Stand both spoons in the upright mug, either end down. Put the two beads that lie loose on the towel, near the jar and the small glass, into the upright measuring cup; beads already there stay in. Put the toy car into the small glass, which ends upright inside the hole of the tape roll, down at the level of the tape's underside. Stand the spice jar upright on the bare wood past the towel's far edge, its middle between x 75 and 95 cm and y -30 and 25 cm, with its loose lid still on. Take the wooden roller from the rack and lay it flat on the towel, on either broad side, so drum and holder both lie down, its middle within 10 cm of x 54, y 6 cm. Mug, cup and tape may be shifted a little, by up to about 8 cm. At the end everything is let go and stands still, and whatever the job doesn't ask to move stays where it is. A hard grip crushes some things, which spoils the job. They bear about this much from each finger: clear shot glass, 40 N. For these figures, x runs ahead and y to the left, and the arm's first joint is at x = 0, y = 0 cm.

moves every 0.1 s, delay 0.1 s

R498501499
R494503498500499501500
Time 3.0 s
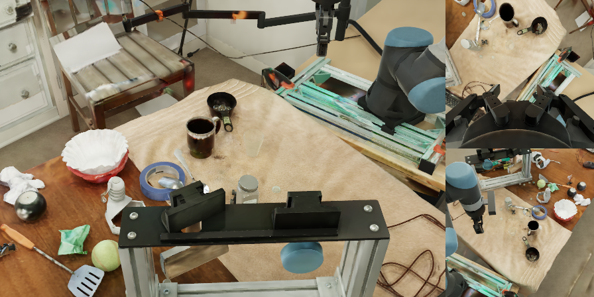C542 R555656508503600500512500599085

R487507495500498503500
R479512491501496505500
R470519486501495507500
R463525481501493509500
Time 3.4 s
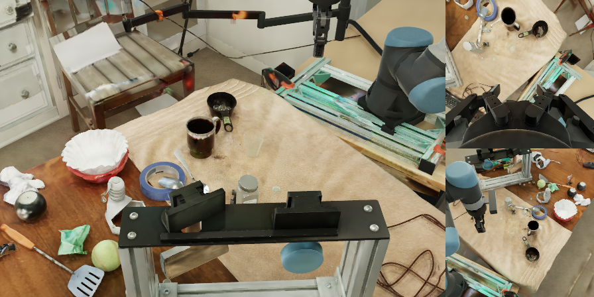C542 R552657507499600500510500599085

R456530476501492510500
R452535471502491512500
R449539466502490514500
R448543461501490515500
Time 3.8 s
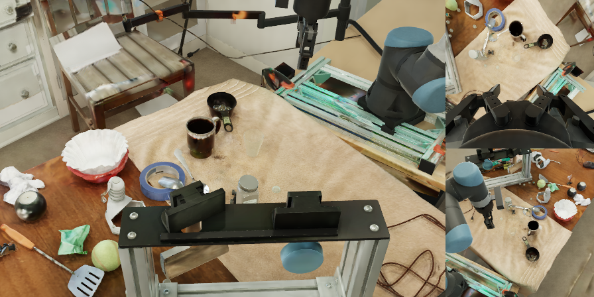C542 R541664501489599500504500600085

R450546456501489517500
R453548452500488517500
R457549448500488518500
R463550446500488519500
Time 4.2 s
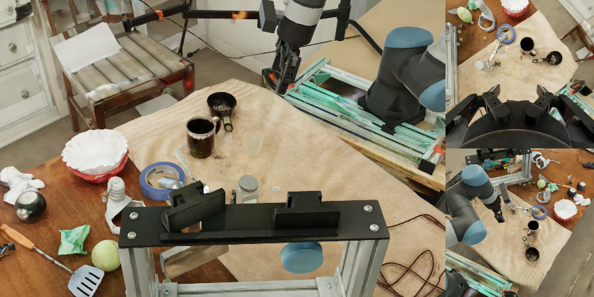C542 R528673490475597499495500600085

R469550444499488519500
R476549444498488520500
R483547444498488519500
R491545446497489519500
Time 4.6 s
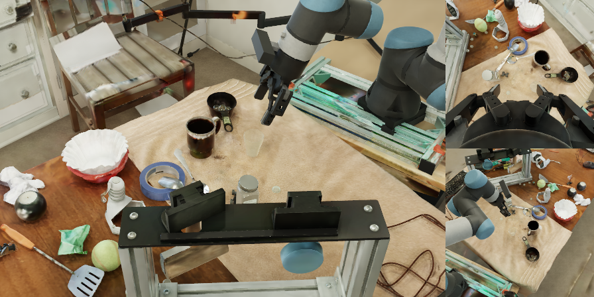C542 R521683479461592495486499599085

R497542449497489518500
R504539453496490518500
R509536457496491517500
R513533461496491516500
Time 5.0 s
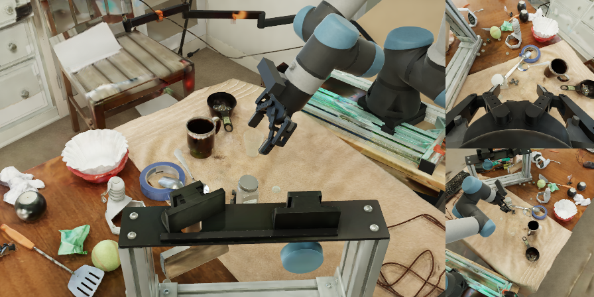C542 R518692466447584488478500597085

R516529466496492514500
R518526471497493512500
R518522476497494510500
R517519481497495509500
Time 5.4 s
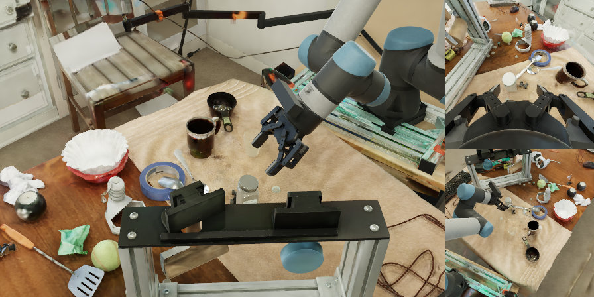C542 R521698457438576481471500596085

R515516486498496507500
R512512490499497505500
R509510494500498503500
R506508497
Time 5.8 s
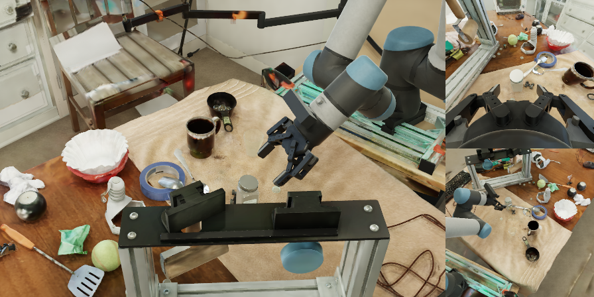C542 R524701453433571477468501595085

R504507499
R503506500
R503506501
R502505501
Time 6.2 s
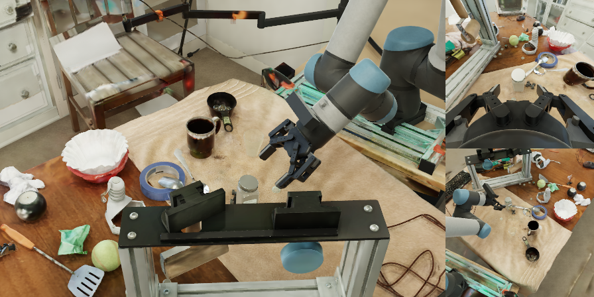C542 R525701452433570477467500595085

R502504501
R501502501
hold
hold
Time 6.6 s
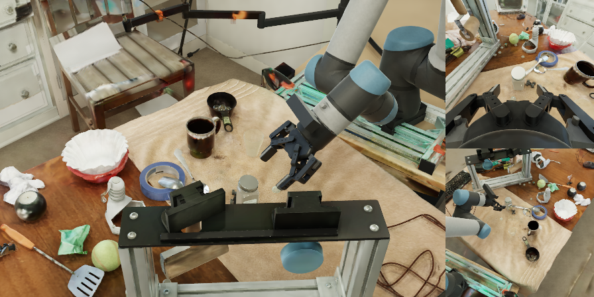C542 R526703452433571477467500594085

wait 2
R495503498499501500490
R492507496499501500490
R488511495499502500490
R485514494
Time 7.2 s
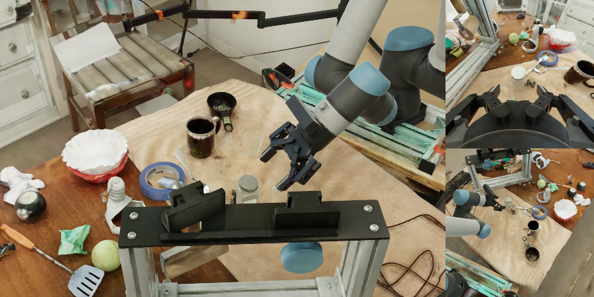C542 R525703452433571477467500595081

R483516494500503500500
R484513495
R484514495
R483514495
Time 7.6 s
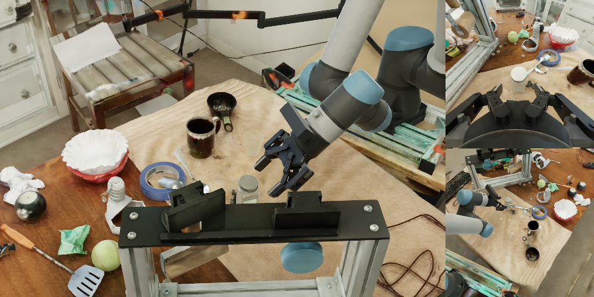C542 R522707450433571478469500595075

R483514495
R483513496
R484513496
R485512497
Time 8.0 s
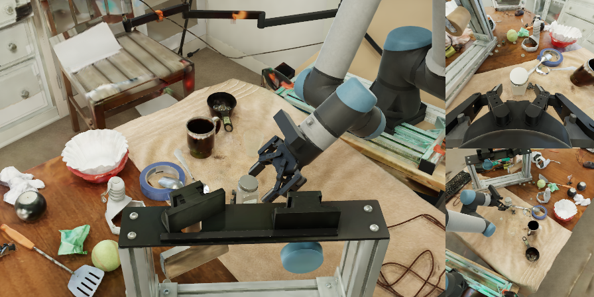C542 R519711449433571479470499595075

R486511497
R488509497
R489508497
R490507498
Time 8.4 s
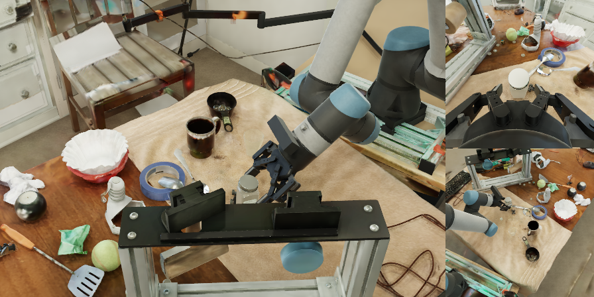C542 R516714449433571479470499595075

R492505498
R494503499
R495501499499501500460
R496500500499501500460
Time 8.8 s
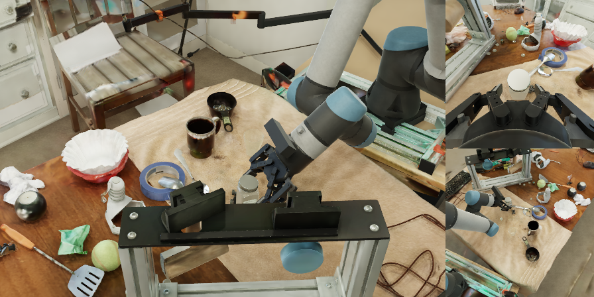C542 R515715448433571479470499595075

R497500500499501500460
R497500500
R498500500500500500460
R499500500500500500460
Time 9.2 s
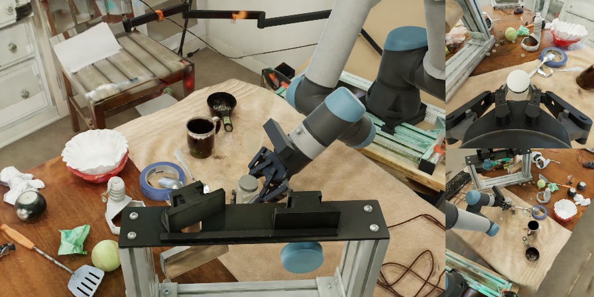C542 R514715448433571479470500596038

R500500500500500500462
R500500500500500500462
R501494500500500500462
R501488500
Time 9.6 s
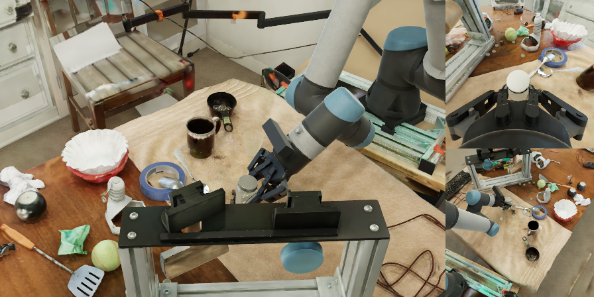C542 R514715448433571479471500596038

R501482500
R501478500
R500479500
R500483499
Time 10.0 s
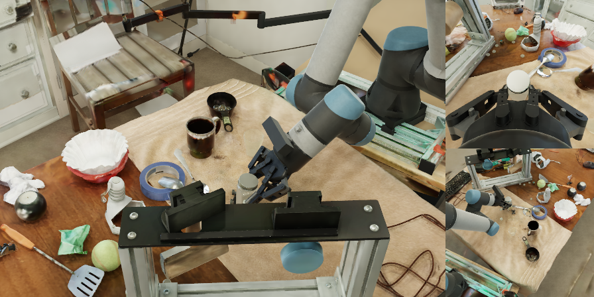C542 R514713448433572480471500596038

R500486499
R499489499
R499490499
R500491499
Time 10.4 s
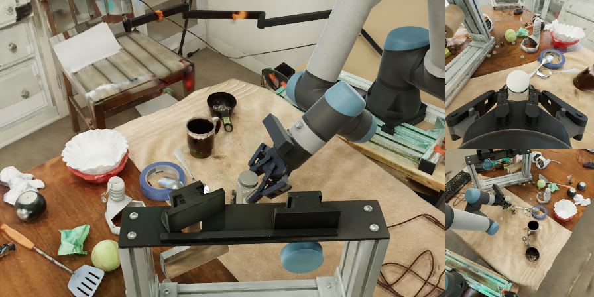C542 R514712448433572480471500596038

R500491499
R500493500
R500496500
hold
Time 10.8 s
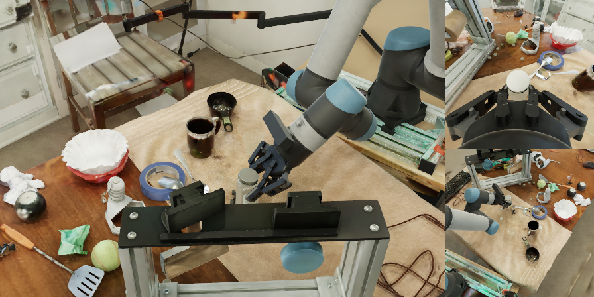C542 R514709448433571479471500596038

hold
R501502500
R501503500
R501503500
R501502500
R500502500
R500502500
R500502500
R500502500
R492502493500498500490
R470503476501494499490
R441503454501488499490
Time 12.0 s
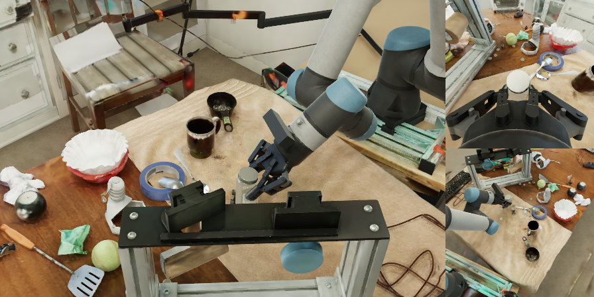C542 R513709447433571478470500595038

R412503435501483499490
R394502426500479500490
R413502441500483500490
R417502447500483500490
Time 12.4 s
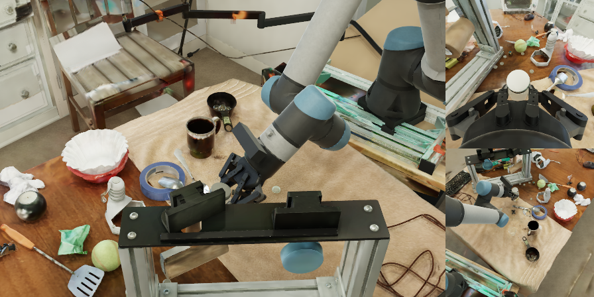C542 R493709432436571469457500590038

R435502461500487500490
R453503474500491500490
R470503484500494500490
R483503492500497500490
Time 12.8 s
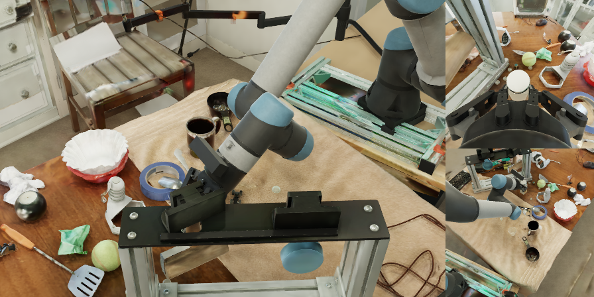C542 R479708423440570463448500585038

R491504497
R495504500
R496504501
R497504501
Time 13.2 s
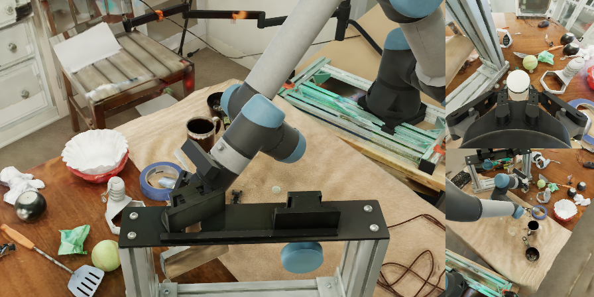C542 R477709422440570462447500585038

R498503501
hold
hold
hold
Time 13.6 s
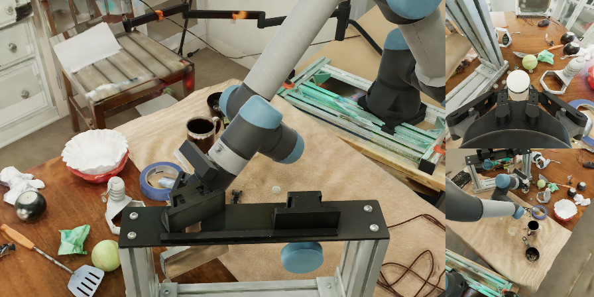C542 R476710422440571462447500585038

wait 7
R501505500
R501511500
R501516500
R501518500
R501516499
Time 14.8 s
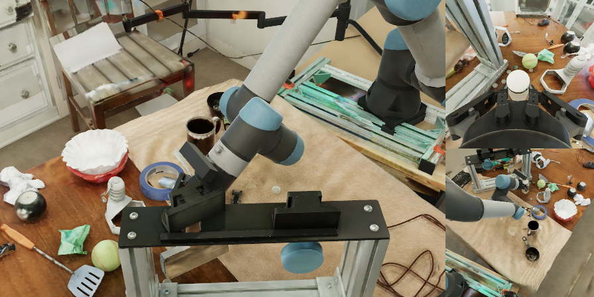C542 R476712422440570462447500585038

R500513499
R500510499
R501508499
R501506499
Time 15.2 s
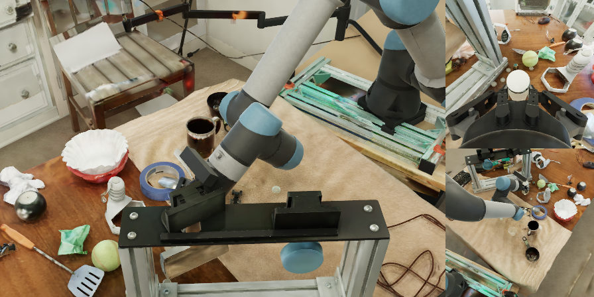C542 R476714422440571462447500585038

R501504499500500500526
R501503499500500500526
R501503499500500500526
R501503499500500500526
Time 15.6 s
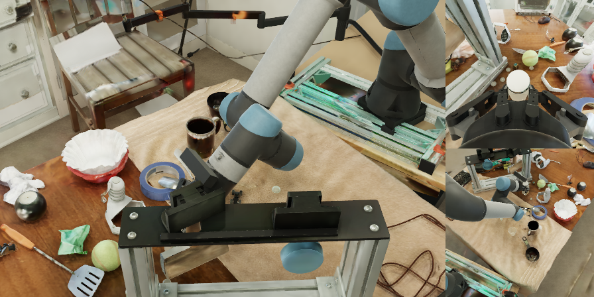C542 R476715422440570462447500585041

R501502499500500500523
R500501500500500500508
R504496502
R507492505
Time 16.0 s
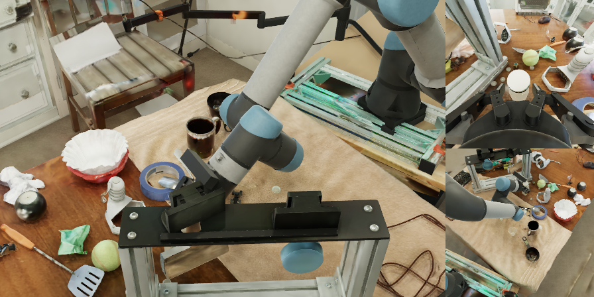C542 R476715422440570462447500585064

R510487507
R512481508
R513476509
R510477507
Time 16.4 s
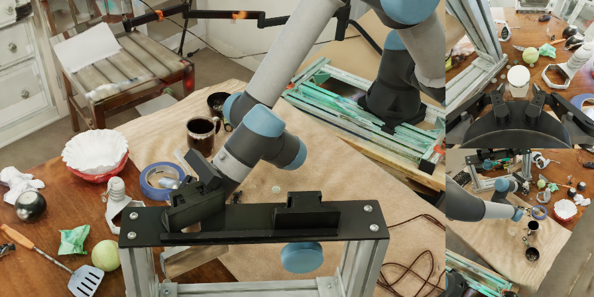C542 R479715424441571463447500585064

R511475507
R511474507
R512473508
R513471509
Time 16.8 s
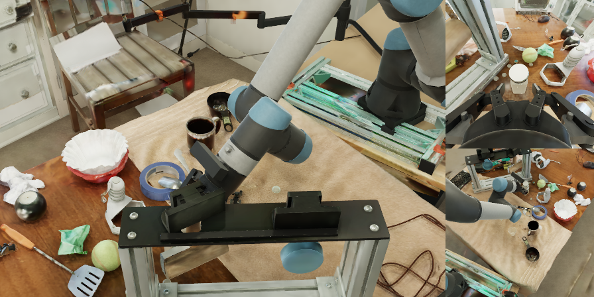C542 R482712425441571463447500585064

R514471509
R511474508
R508478505
R504482503
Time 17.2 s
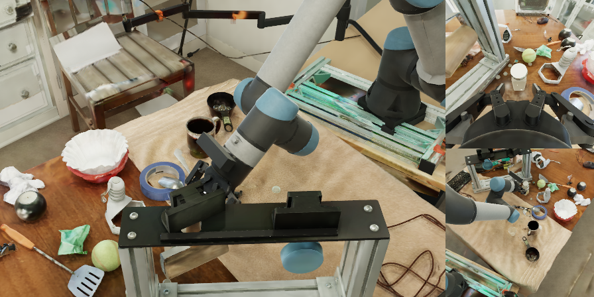C542 R485708427441571463447500585064

R502485502
R500487501
R500488500
R499489500
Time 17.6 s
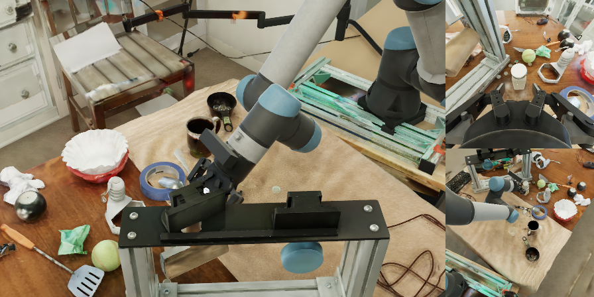C542 R486707428440571463447500585064

R499492500
R499495500
hold
hold
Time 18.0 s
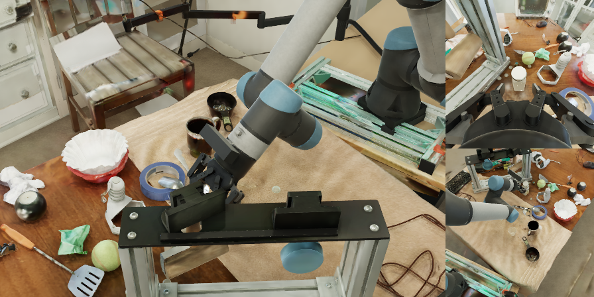C542 R486704428440570462447500585064

hold
R500502500
R500502500
R500502500
R500502500
R500502500
R500502500
R500502500
R501503501501499499500
R505507502504498496500
R512513504507497493500
R521519508511495488500
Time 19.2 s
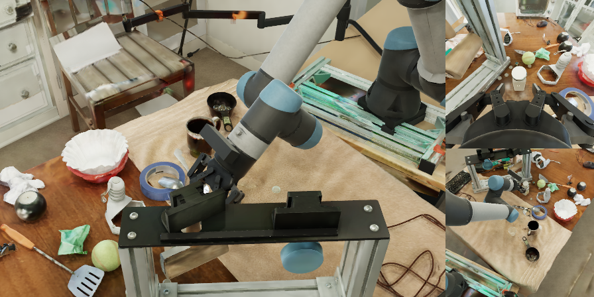C542 R486705428441572463446500584064

R531522511515493485500
R542525516518491481500
R553526520521489478500
R562526525523488475500
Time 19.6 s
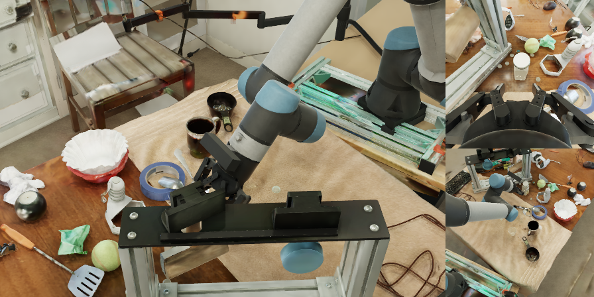C542 R494712431454584470441497581064

R569523529523487473500
R574519533523487473500
R575514535522487473500
R573509536520487475500
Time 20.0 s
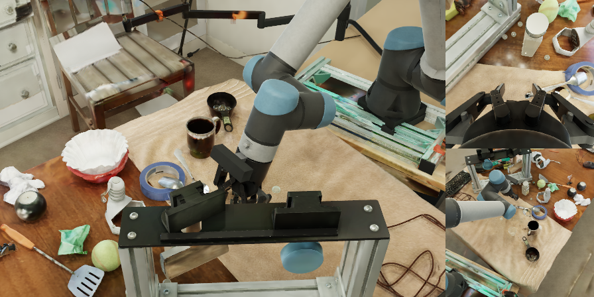C542 R507718437474595482433495575064

R567505534518489477500
R558501529514490481500
R544499522510493486500
R530497515506495491500
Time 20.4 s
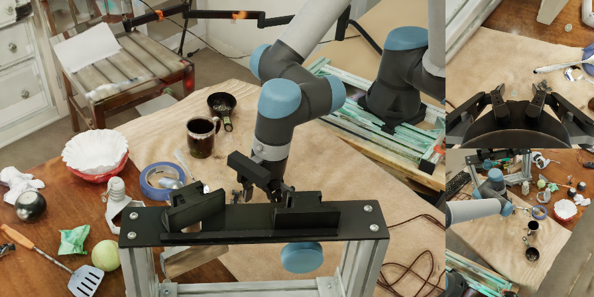C542 R525720446496600497426499567064

R518497508504497495500
R510497504502498497500
R506497502
R503497500
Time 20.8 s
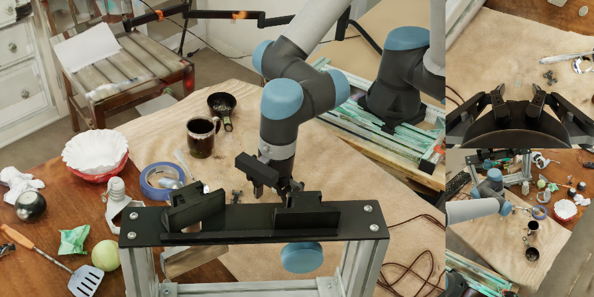C542 R529721448500600500424500565064

R502496500
R501496499
R500496499
R500497499
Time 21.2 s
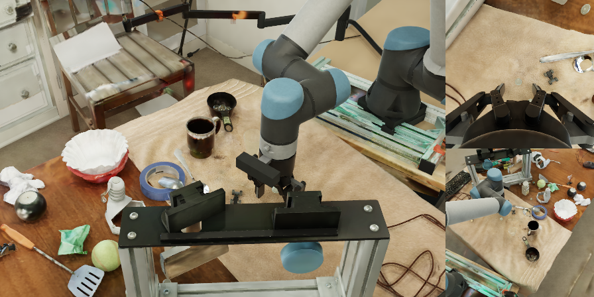C542 R529720448501600500424500565064

hold
hold
hold
hold
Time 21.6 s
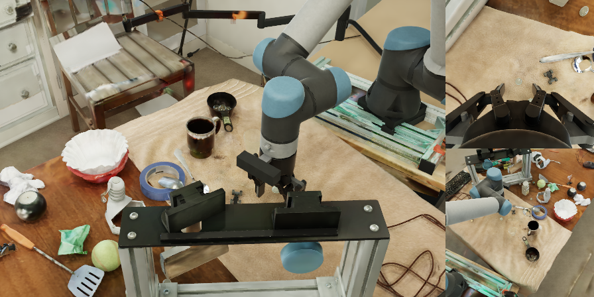C542 R529719448500600500424500565064

hold
R500507500500500500470
R500512500500500500470
R500517500500500500470
R501521501
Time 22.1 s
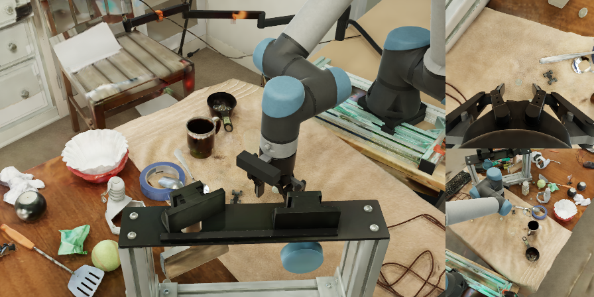C542 R529720448500600499424500565052

R502524501501500500482
R502525502
R503522502
R503520502
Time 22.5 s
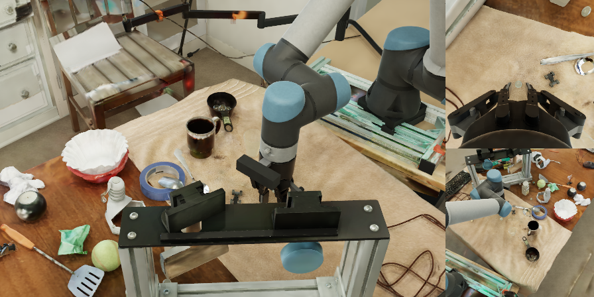C542 R528723447499600499424500565034

R503519502
R503517502
R503515503
R503513503
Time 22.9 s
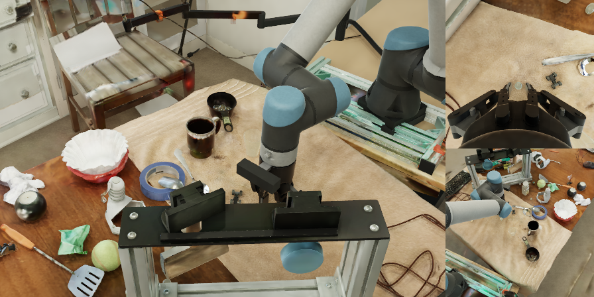C542 R528725447498600499424499564034

R503511503
R503511503501501498466
R503510503501501498466
R502509503501501498466
